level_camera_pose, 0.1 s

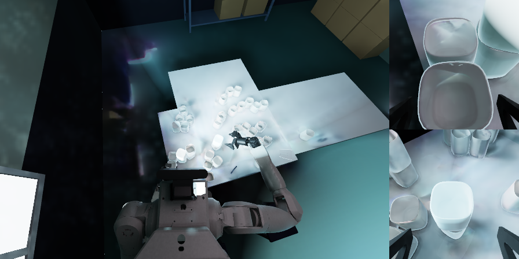R 277 1121 454, -73 59 35, 43 0 90, 89. L -177 1264 270, 12 59 80, 99 -1 -15, 89. Camera 1348, 1 90 43, 100 -1 0
R569780364427559535543500590089 L456816318512559580599499485089

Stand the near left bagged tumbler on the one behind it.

R569780364427559535543500590090 L456817319513559580599498485089
